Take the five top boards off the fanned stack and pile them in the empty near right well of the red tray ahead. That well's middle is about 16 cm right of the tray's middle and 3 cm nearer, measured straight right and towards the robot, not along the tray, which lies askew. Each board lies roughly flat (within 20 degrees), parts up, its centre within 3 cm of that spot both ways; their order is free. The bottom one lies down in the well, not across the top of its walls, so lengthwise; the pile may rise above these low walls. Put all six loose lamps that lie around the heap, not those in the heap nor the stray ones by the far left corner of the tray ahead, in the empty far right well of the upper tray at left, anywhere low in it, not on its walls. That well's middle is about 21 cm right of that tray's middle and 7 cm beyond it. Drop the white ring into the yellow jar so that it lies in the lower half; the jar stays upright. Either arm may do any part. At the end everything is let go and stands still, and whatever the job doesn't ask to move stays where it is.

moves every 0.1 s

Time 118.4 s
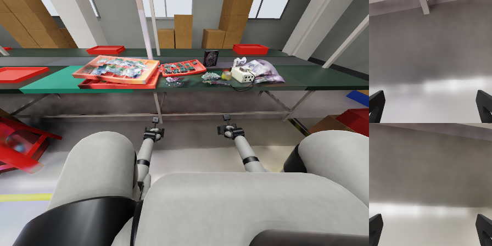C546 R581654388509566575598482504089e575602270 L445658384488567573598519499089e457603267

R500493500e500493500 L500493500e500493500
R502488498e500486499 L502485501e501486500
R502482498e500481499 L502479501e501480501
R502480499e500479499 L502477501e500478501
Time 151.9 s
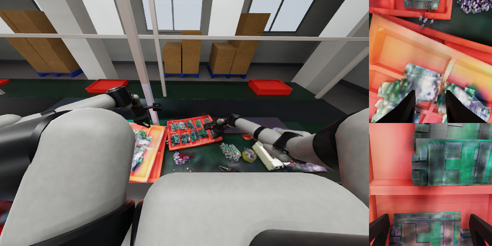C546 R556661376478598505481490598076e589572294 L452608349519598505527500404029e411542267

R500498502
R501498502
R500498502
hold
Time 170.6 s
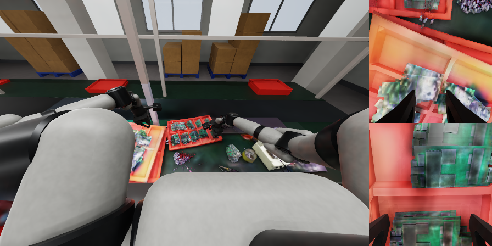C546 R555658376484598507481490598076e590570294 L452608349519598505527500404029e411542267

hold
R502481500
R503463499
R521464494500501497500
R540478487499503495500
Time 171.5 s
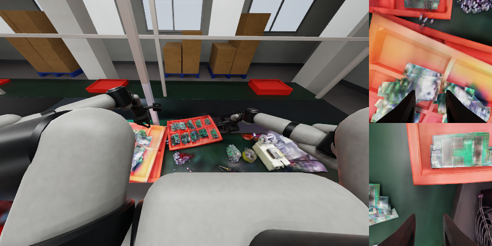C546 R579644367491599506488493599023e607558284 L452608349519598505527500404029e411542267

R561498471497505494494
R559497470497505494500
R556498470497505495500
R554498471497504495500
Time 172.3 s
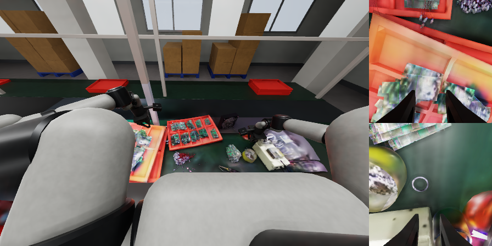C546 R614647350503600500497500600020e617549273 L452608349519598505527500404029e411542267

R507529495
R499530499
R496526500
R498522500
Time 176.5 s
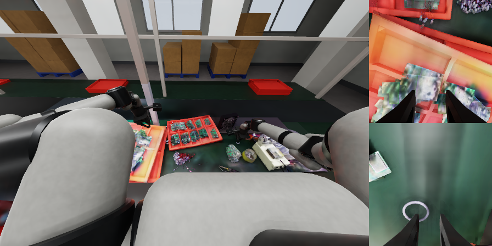C546 R604665365504600500498500600020e601567287 L452608349519598505527500404029e411542267

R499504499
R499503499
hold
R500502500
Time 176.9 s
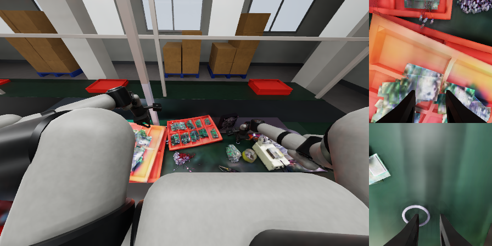C546 R604666365504600500498500600020e601568287 L452608349519598505527500404029e411542267

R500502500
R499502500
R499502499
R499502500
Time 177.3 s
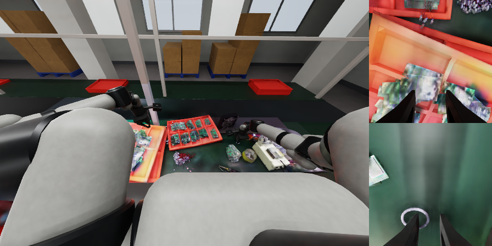C546 R604667365504600500498500600020e600569287 L452608349519598505527500404029e411542267

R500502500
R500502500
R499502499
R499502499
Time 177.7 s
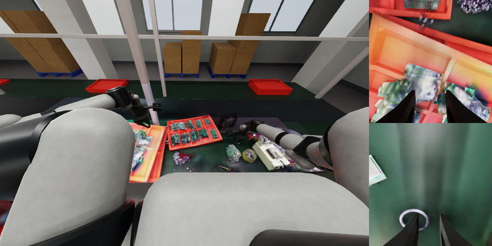C546 R604667365504600500498500600020e599569288 L452608349519598505527500404029e411542267

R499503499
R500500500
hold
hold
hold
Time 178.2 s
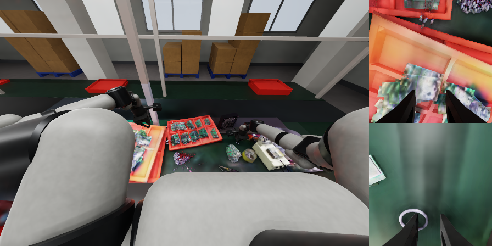C546 R604667365503600500498500600020e599569288 L452608349519598505527500404029e411542267

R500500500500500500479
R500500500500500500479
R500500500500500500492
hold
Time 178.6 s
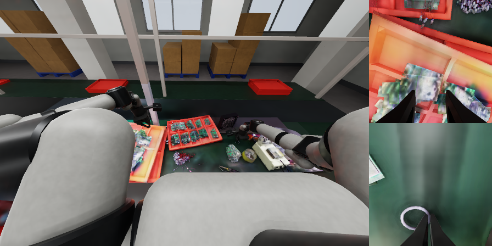C546 R604667366503600501498499600002e599569288 L452608349519598505527500404029e411542267

hold
hold
R500489498
R499478498
R501461495
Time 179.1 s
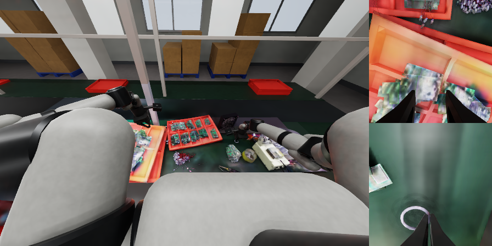C546 R601663365502600501497499600002e603566286 L452608349519598505527500404029e411542267

R508448493
R512447485
R514452475
R516474457
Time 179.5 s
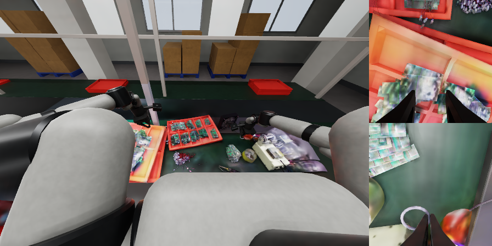C546 R603644359502600502497498600002e613553278 L452608349519598505527500404029e411542267

R519491447
R519501444
R517503444
R513508461
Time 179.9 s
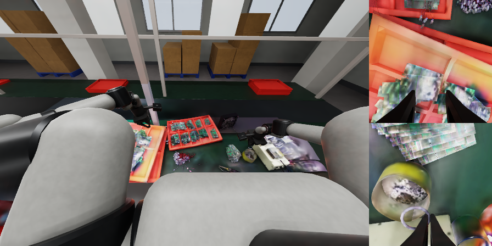C546 R608645339503600502497498600002e620543267 L452608349519598505527500404029e411542267

R510516475
R504524487
R501530491
R499526496
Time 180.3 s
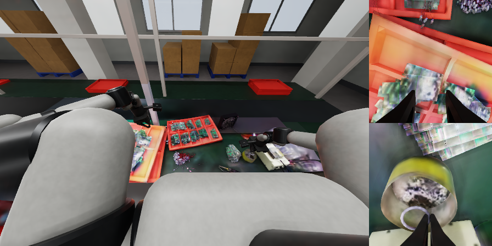C546 R611654334504600500499500600002e620545266 L452608349519598505527500404029e411542267

R495520498
R497508502500500501514
R500501503500500500512
R500498502500500500510
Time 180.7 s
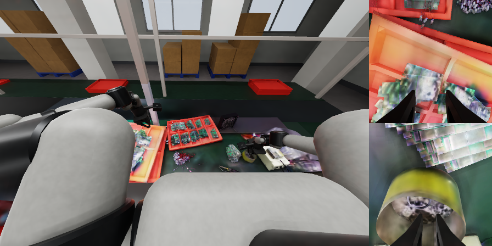C546 R610658334503600500499500600013e619549267 L452608349519598505527500404029e411542267

R500498502
R500498502
R500498502
R499498500
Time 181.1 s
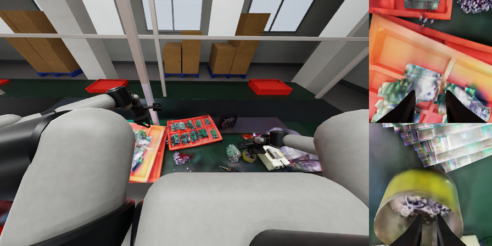C546 R610658334503600500499500600013e619548267 L452608349519598505527500404029e411543267

hold
R500485500 L519506489500503500500
R500472500 L539513478500505499500
R502462500 L553517472500507498540
R507461499 L550517474501506499540
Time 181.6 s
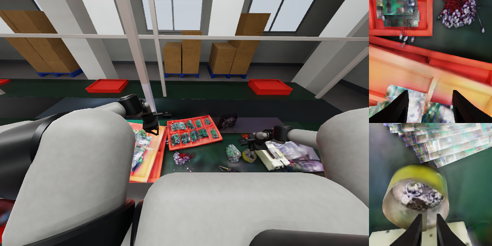C546 R608648336502600501497499600013e620542265 L466614341520598503521498402052e412547268

R504462493499501503500 L549514476502506499527e508512510
R501459492499501507500 L551513476501507498508e511511513
R502456493500500508500 L549510479502507499500
R502454494500500508500 L549507483504506499500
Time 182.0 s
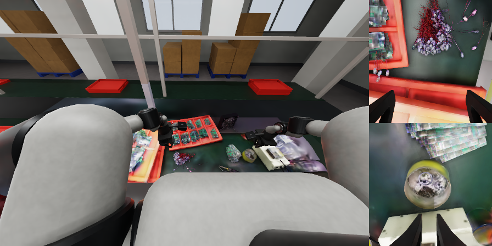C546 R608633332492600499498501600013e621530261 L485621330521598501512498401069e417554273

R502472496500500504500 L552511478502507498500
R504488500 L552511478502507498500e521516520
R501498499 L551510480502506498500e524515522
R499500498 L548511481502505499500
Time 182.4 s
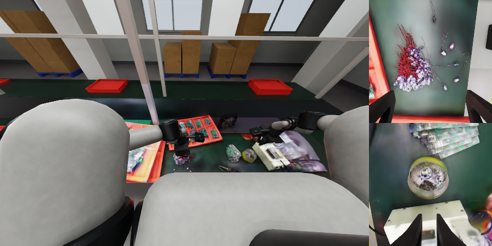C546 R609627333490600500498500600013e621525259 L506627319524597499503499400069e424561279

R499500498 L530506489501504499500
R499500498 L511500499
L497498507
L497500504
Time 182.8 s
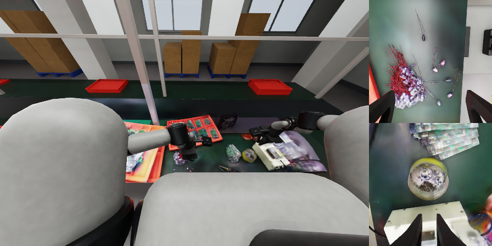C546 R609627333490600500498499600013e621525259 L512628316525597498500498400069e428565282

L497500503
L497500503
L498499502
L498499502
hold
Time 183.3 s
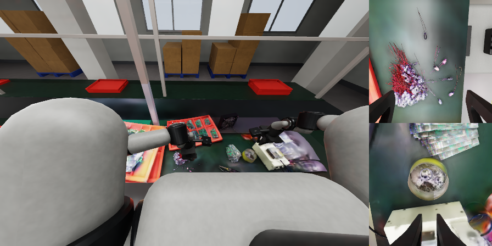C546 R609627333490600500498499600013e621525259 L511628317525597499500499400069e428565282

hold
hold
hold
L512516502500498505460
L523533504500497510460
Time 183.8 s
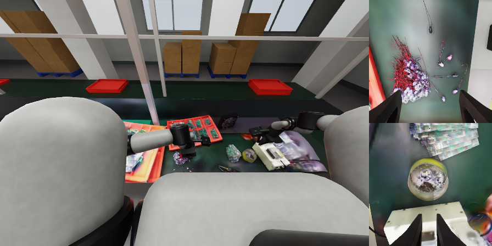C546 R608627333490600500497500600013e621525259 L511633319518598500504499400046e432566285

L536537501500499510465
L537531503500499509485
L528527505501499507500
L523525502500500505500
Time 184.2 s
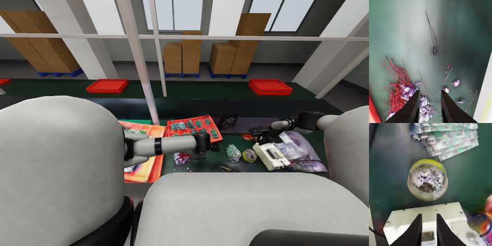C546 R609627333490600500497500600013e621525259 L522647321505600500505500400020e450575292

L515527498
L508530495499500502500
L506525496
L506520496
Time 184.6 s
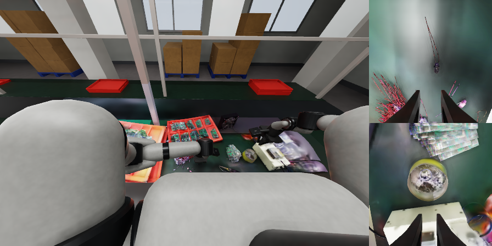C546 R608627333490600500497500600013e621525259 L523658321502600500506500400020e455580291

L506513497
L505509497
L505504499
L505502499e503498502
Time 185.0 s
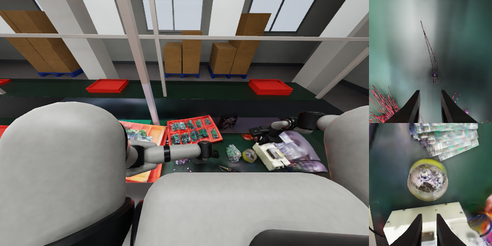C546 R608627333490600500497500600013e621525259 L524662320502600500506500400020e456582290

L504501498e502497503
L504499497
L504498498
L504499497
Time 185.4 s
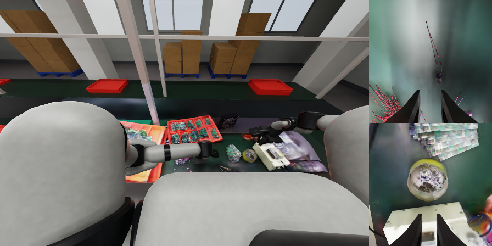C546 R608627333490600500497500600013e621525259 L524662321502600501506501400020e457581291

L504499496
L503499497
L502499498
hold
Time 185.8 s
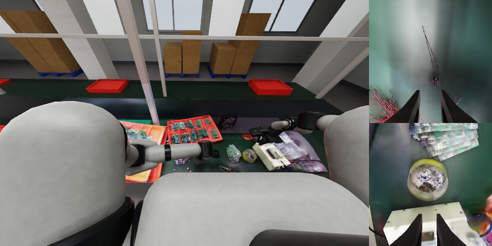C546 R609627333490600500498500600013e621525259 L525662320503600500506500400020e457582291

hold
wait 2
L501502498
L502504497
L502506496500499500500
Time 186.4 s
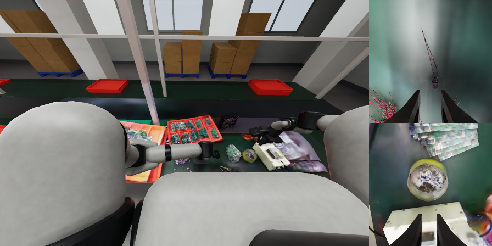C546 R609627333490600500498500600013e621525259 L525663320503600500506500400020e457582291

L503507495
L502507497
L501507500
L500505501
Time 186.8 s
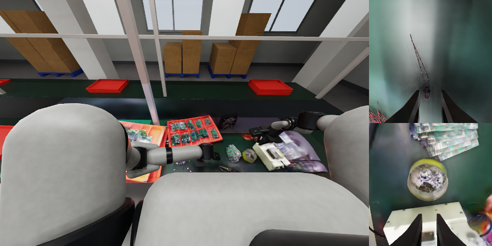C546 R609627333490600500498500600013e621525259 L526666318503600499506499400020e458584290

L500504501
L500503502
L500503502
L500502503
